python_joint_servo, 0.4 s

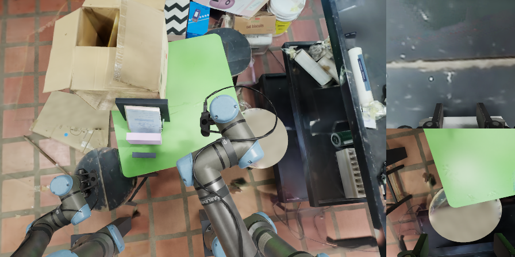R joints -70 -82 -95 -101 76 -62, 442 -356 378, -3 -25 -97, 99 -13 1, 75. L joints -65 -92 -153 -24 91 106, 312 308 15, 0 0 -100, -99 -15 0, 42. Camera 286 -150 1270, 20 -7 -98, -10 -99 5
right.servo_j([-1.223, -1.433, -1.662, -1.758, 1.324, -1.074])
right.gripper.move(0.075)
left.servo_j([-1.127, -1.610, -2.673, -0.411, 1.592, 1.857])
left.gripper.move(0.042)

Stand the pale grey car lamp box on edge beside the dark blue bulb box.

right.gripper.move(0.076)
left.servo_j([-1.058, -1.611, -2.672, -0.409, 1.591, 1.926])
